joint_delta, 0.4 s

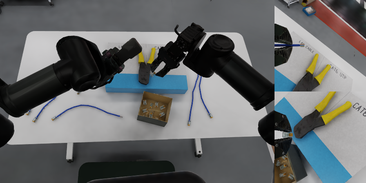R joints -67 -37 69 -80 -167 9 -77, 528 -109 150, 3 27 -96, -68 -70 -22, 12. L joints -65 30 -67 -104 63 68 33, 592 40 188, 73 -18 -66, -61 -62 -49, 4. Camera 131 20 862, 40 -7 -92, -2 -100 6

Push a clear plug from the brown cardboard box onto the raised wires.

R481561470633515585538488 L499483502510504505509496
